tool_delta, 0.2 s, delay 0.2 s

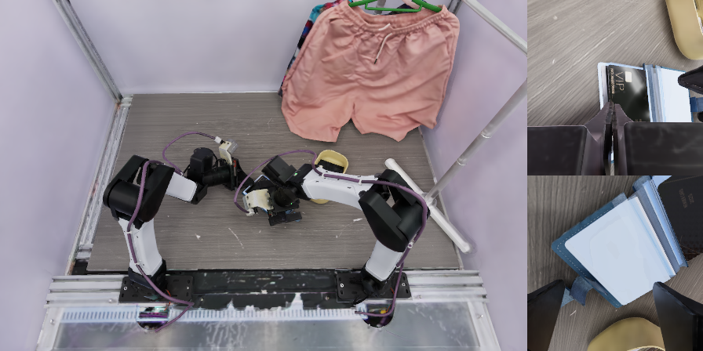R 48 920 424, -30 94 14, -27 -22 94, 84. L -58 923 511, 82 39 41, 57 -58 -58, 0. Camera 949, -1 87 50, 100 2 0

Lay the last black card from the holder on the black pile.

R510526490505498460499 L486494497501494498500
